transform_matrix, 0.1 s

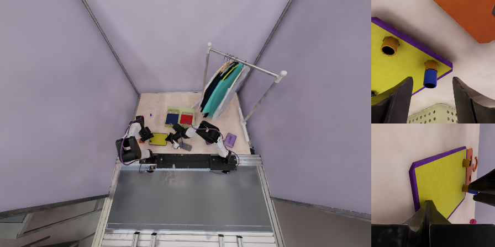R 171 191 19, -40 80 -44, 11 52 85, 0. L 214 335 48, 0 5 -100, 79 62 3, 51. Camera -164 -15 962, 47 3 -88, 1 -100 -3
right matrix: -0.908 0.112 -0.403 0.171 -0.293 0.517 0.804 0.191 0.299 0.849 -0.437 0.019; gripper: 0.000
left matrix: -0.616 0.788 0.000 0.214 0.787 0.615 0.050 0.335 0.039 0.031 -0.999 0.048; gripper: 0.051

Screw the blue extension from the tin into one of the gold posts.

right matrix: -0.905 0.132 -0.404 0.170 -0.275 0.544 0.793 0.187 0.324 0.829 -0.456 0.012
left matrix: -0.614 0.789 -0.006 0.211 0.787 0.614 0.059 0.335 0.050 0.032 -0.998 0.049
